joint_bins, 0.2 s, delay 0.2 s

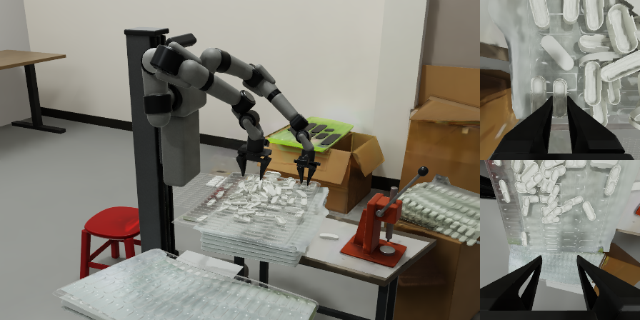R joints -101 50 -104 -114 34 41 -51, 330 -148 269, -9 -2 -100, 100 5 -9, 59. L joints -51 57 -73 -82 11 2 -49, 411 266 93, 1 -34 -94, -100 -3 0, 23. Camera 872 -1632 899, -35 87 -34, 93 37 0

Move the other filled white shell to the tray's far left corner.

128 128 128 128 128 128 128 170 128 128 128 128 128 129 128 107
